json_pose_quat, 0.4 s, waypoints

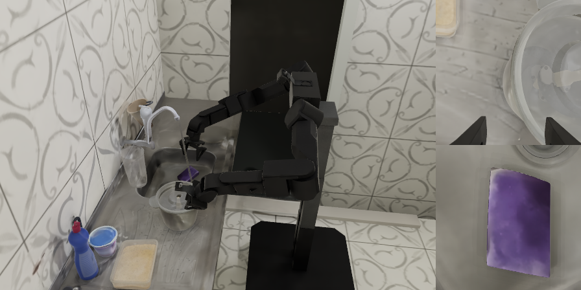R 527 -38 38, 15 29 -94, 87 -49 -2, 90. L 425 508 217, 60 -20 -78, 10 -94 32, 36. Camera 161 1562 1226, 11 -82 -56, -99 -14 0
{"right": {"position": [0.527, -0.038, 0.038], "rotation": [0.091, -0.851, -0.499, -0.140], "gripper": 0.090}, "left": {"position": [0.425, 0.508, 0.217], "rotation": [0.138, 0.937, 0.101, 0.304], "gripper": 0.036}}

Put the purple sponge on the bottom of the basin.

{"right": {"position": [0.534, -0.039, 0.058], "rotation": [0.091, -0.850, -0.495, -0.153]}, "left": {"position": [0.424, 0.510, 0.222], "rotation": [0.142, 0.934, 0.100, 0.312], "gripper": 0.038}}
